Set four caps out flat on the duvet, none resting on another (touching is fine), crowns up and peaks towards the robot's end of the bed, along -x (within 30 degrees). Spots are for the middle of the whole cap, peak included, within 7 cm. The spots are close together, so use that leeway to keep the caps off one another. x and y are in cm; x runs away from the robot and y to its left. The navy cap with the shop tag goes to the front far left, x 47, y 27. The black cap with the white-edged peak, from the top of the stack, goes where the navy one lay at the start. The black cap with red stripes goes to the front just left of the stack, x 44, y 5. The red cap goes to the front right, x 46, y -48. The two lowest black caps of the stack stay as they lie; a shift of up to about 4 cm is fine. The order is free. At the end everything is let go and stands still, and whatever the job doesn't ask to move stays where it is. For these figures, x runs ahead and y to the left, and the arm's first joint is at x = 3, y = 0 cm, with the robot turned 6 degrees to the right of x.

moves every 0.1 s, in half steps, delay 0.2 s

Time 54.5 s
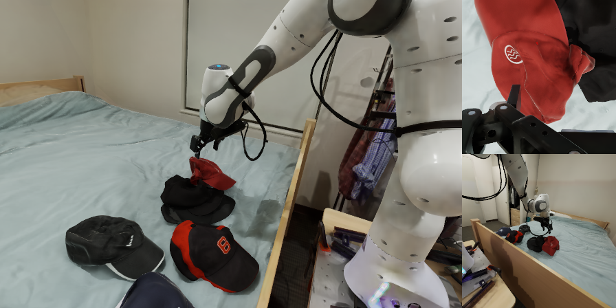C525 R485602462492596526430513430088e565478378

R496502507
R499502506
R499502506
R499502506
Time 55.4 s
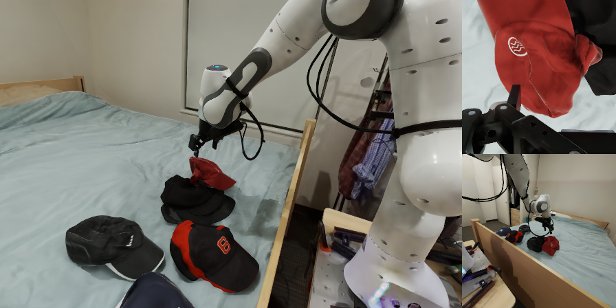C525 R484602464491596527429513431088e563479380

hold
hold
hold
hold
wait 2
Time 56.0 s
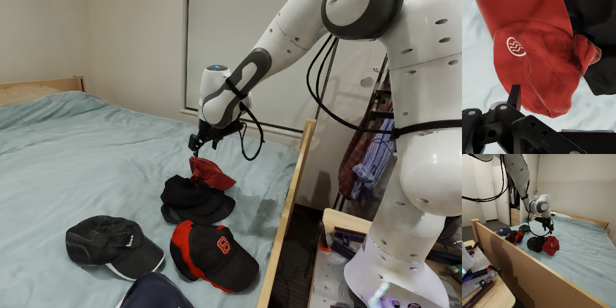C525 R484602464491596526428512431088e563479380

R496502511500504500500
R489504522500506500500
R480514537500512502500
R473528547500514502500
R473548549498514500500
R475566550498512500500
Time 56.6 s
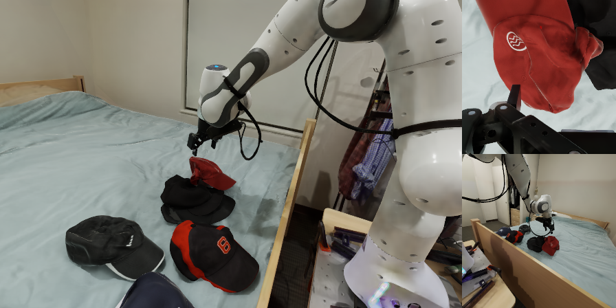C525 R482603467490596526426511434088e561482382

R479574542498510500500
R482574535500506500500
R484564527
R483552521
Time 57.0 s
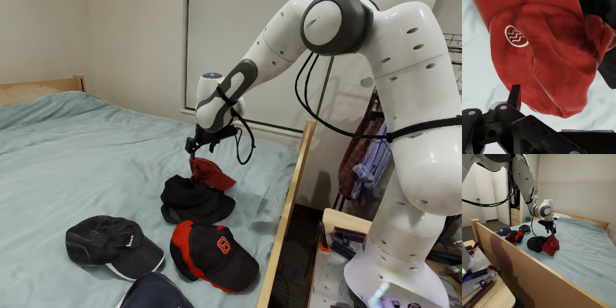C525 R480612473492596525423510436088e557488387

R486538517
R486526515
R489518512
R490514510
